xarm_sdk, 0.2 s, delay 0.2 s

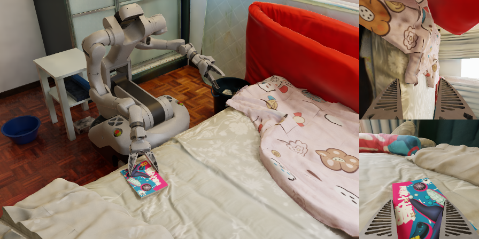R 582 -363 430, 80 -44 -41, -46 -89 7, 120. L 308 448 524, 93 1 -36, 36 0 93, 99. Camera 1585 -1026 1550, -62 55 -56, 66 75 0
right.set_servo_cartesian([582.5, -363.0, 429.7, 170.7, -65.5, -18.8])
right.set_gripper_position(850)
left.set_servo_cartesian([307.7, 447.6, 524.0, 110.9, 0.0, 90.4])
left.set_gripper_position(698)

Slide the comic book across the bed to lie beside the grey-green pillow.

right.set_servo_cartesian([580.9, -402.6, 424.1, 169.9, -64.5, -19.3])
left.set_servo_cartesian([307.7, 447.4, 524.2, 110.8, 0.0, 90.4])
left.set_gripper_position(706)
